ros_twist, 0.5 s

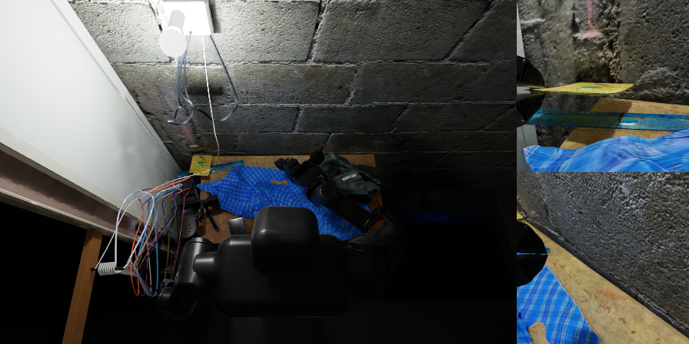R 478 -30 143, 56 48 -68, -52 -44 -73, 0. L 455 387 50, 94 17 -30, -29 -5 -96, 7. Camera -36 55 1306, 37 0 -93, -1 -100 -1

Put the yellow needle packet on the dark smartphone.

right_twist: {linear: {x: 0.000, y: 0.000, z: 0.000}, angular: {x: 0.00, y: 0.00, z: 0.00}}
right_gripper: {position: 0.000}
left_twist: {linear: {x: -0.001, y: -0.002, z: 0.000}, angular: {x: 0.00, y: 0.00, z: 0.00}}
left_gripper: {position: 0.000}
